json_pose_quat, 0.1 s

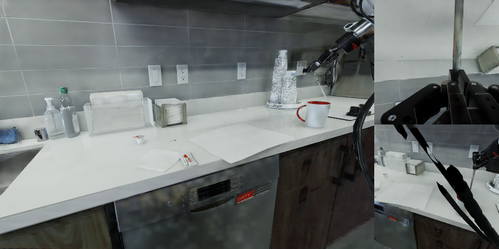R 621 -462 263, 59 44 -67, -41 89 22, 8. Camera 9 390 270, 90 -32 -28, -35 -94 -4
{"arm": {"position": [0.621, -0.462, 0.263], "rotation": [0.360, -0.152, 0.902, 0.182], "gripper": 0.008}}

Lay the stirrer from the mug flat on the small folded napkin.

{"arm": {"position": [0.621, -0.452, 0.278], "rotation": [0.354, -0.151, 0.905, 0.180], "gripper": 0.000}}
